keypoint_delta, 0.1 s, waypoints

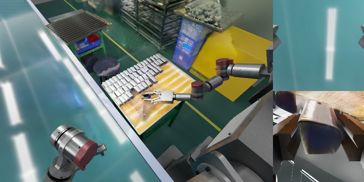R 72 809 543, -88 40 28, -25 11 -96, 36. L -208 706 103, -2 100 -3, 79 3 61, 83. Camera 865, 0 80 59, 100 0 0

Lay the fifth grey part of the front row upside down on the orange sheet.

R520515493500499498500497506
